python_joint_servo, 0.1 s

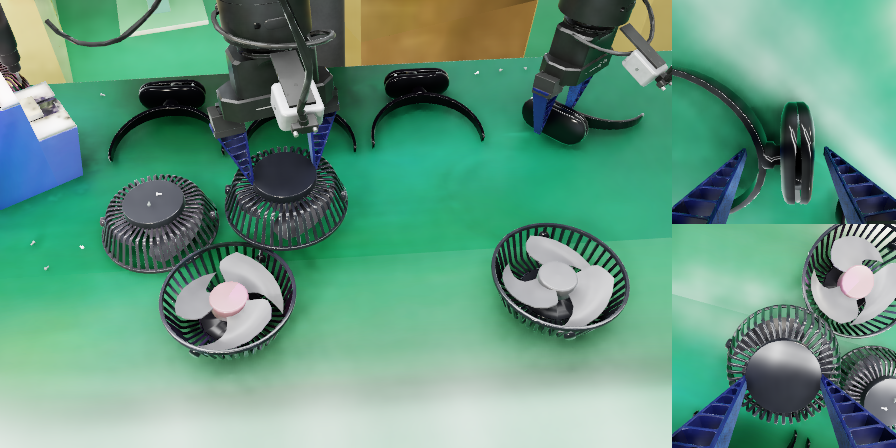R joints -62 -22 46 -86 -44 94 -45, 424 -33 109, 24 6 -97, 27 -96 1, 73. L joints -18 84 -50 -113 64 47 8, 258 352 20, 14 -7 -99, 65 -75 14, 80. Camera 972 -6 624, -67 4 -75, 7 100 -1
right.servo_j([-1.078, -0.389, 0.809, -1.505, -0.770, 1.640, -0.788])
right.gripper.move(0.073)
left.servo_j([-0.320, 1.472, -0.872, -1.966, 1.126, 0.812, 0.147])
left.gripper.move(0.080)

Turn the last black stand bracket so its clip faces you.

right.servo_j([-1.021, -0.392, 0.871, -1.568, -0.738, 1.577, -0.840])
right.gripper.move(0.054)
left.servo_j([-0.321, 1.464, -0.874, -1.957, 1.123, 0.813, 0.150])
left.gripper.move(0.039)
